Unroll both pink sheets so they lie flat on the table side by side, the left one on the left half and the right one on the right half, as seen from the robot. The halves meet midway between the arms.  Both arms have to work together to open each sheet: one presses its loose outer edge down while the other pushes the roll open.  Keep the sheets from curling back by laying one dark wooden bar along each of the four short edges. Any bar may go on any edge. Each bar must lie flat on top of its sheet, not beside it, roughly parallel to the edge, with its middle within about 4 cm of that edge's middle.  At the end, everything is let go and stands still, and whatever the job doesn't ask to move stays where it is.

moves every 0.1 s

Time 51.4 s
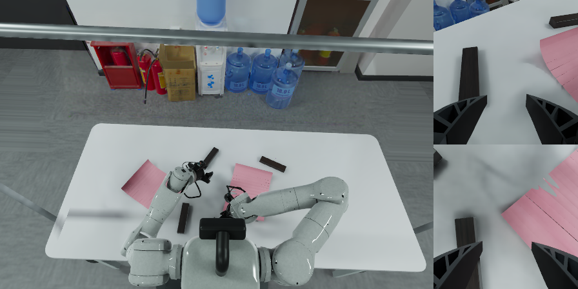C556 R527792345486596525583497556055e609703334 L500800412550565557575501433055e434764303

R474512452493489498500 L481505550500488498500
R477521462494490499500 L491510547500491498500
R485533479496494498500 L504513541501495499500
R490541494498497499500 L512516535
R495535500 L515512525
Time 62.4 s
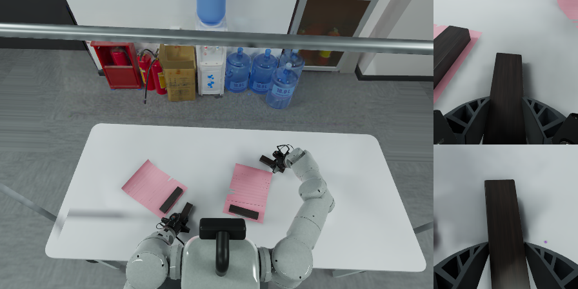C556 R594816428471587539562486577038e603715338 L471816352531564571593495463036e435748231

R501487500 L500482500
R500474501500499499490 L495464505500501499490
R498465499500498499490 L489451508500502499490
R493459498501495501490 L479455518501503500490
R491462494500492501490 L472468524501504501490
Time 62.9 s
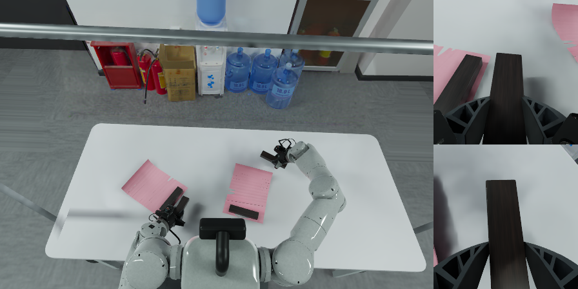C556 R593800428469587538557485581038e608704335 L465799356534565568592493461036e430746233

R482475486500492500490 L459481536502504502490
R474486480500492500490 L452493543502504501490
R464496470499491501490 L447497546502504501490
R460499468500491500490 L447496547502504501490
R457502465500490500490 L447497547501503501490
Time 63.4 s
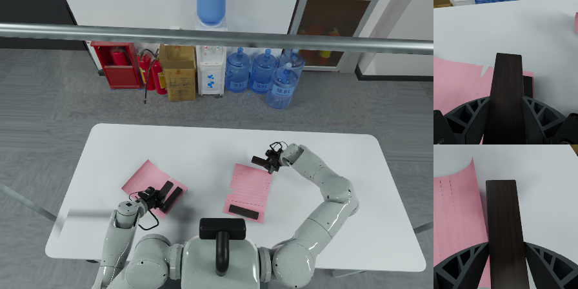C556 R577795415464587533544485588038e613696330 L442797376540564566588493453036e415749253

R457501466500490501490 L447496546501503501490
R465505471499492501490 L448496546502504501490
R471509477499493500490 L448496546502504501490
R483522488500496500490 L453501541501503501490
R490533495 L458504537
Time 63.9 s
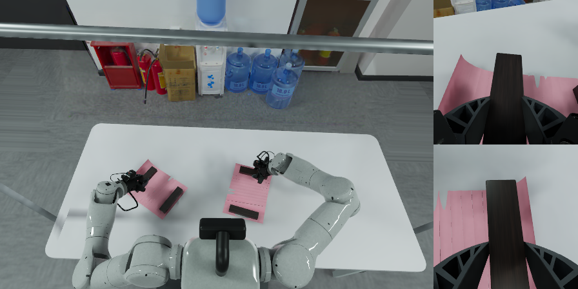C556 R562802405460587529534485593038e613696330 L418799396544564563585494447036e404746277

R499534502 L472521526501501501490
R501528508 L484535517
R503518513 L490533510
R503512515 L489522510
R502507517 L485511513
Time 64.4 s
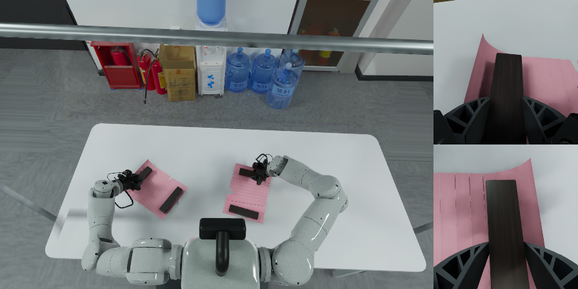C556 R564813410460587528534486593038e608703335 L408814403544564563584495447036e407748291

R503507517 L484507514
R503505516 L485503514
R503505514 L487502513
R500502508 L493501508
R499500503 L497500504
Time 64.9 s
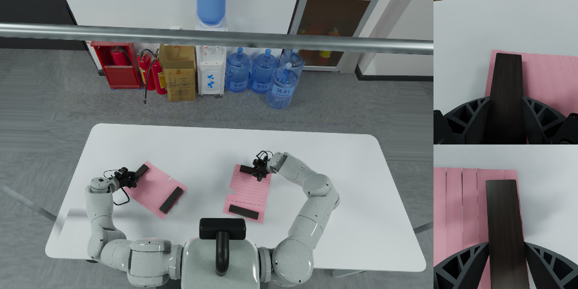C556 R565815415460587528534485593038e604707338 L403816408544564564585495447036e409747300

hold
hold
hold
hold
hold
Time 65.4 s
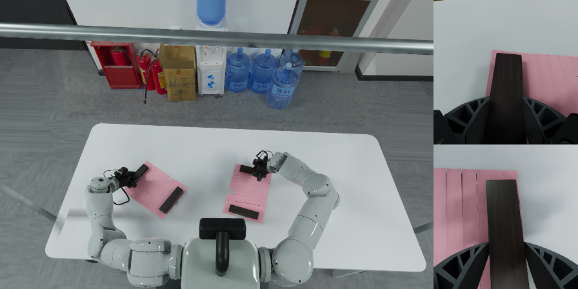C556 R565815416460587528534485593038e604707338 L402816408544564564585495447036e409747300

hold
R500500500500500500514 L500500500500500500517
R500500500500500500515 L500499500500500500517
R500492499500498500511 L500492499500501500512
R501485499500497500500 L500486499
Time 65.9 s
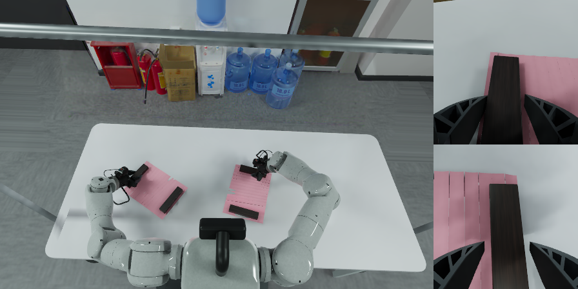C556 R565813416459587528532485593051e604705338 L403814408544564563584495446051e408746299

R505471498500495500500 L494473495
R508461494500494499500 L492463490500501500500
R511455495501497500500 L487461484
R513457492 L485464480
R512469493 L487475483
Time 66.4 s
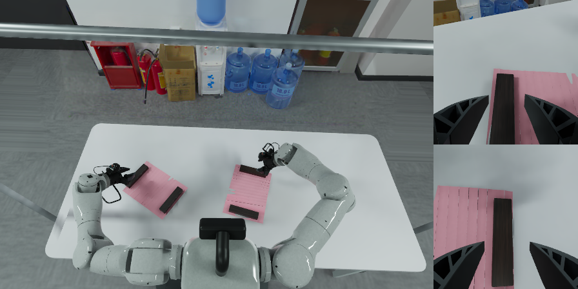C556 R569793413458587526527485595051e611694332 L399796403545563563584495445052e401741290

R508480495 L491485488
R504492496 L496494493
R503498498 L498498497
R502501498
R502501498
R501501498
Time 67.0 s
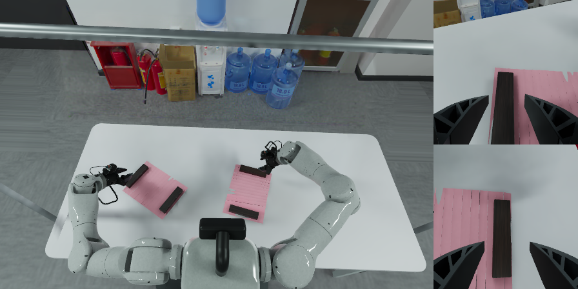C556 R570789412458587526527485595051e613692330 L397794400545564563584495445052e400739288

R501501498
hold
hold
hold
hold
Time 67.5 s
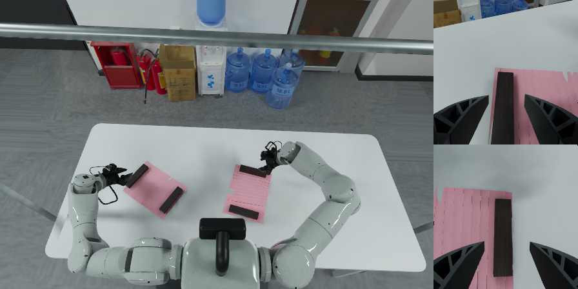C556 R570789412458587525527485595051e613692330 L397793400545564563584495445052e400738288

hold
hold
hold
hold
hold
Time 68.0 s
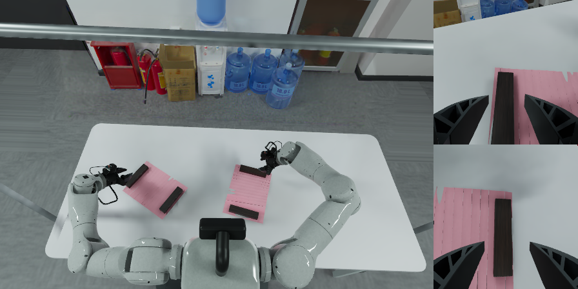C556 R570789412458587525527485595051e613692330 L397793400545564563584495445052e400738288

hold
hold
hold
hold
hold
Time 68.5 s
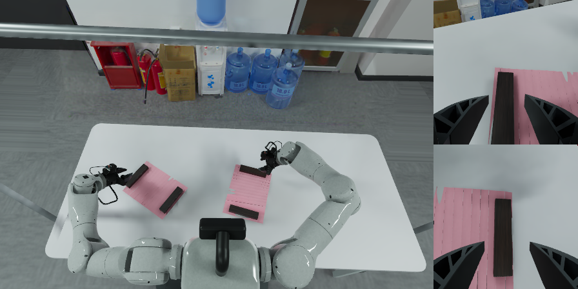C556 R570789412458587525527485595051e613692330 L397793400545564563584495445052e400738288

done
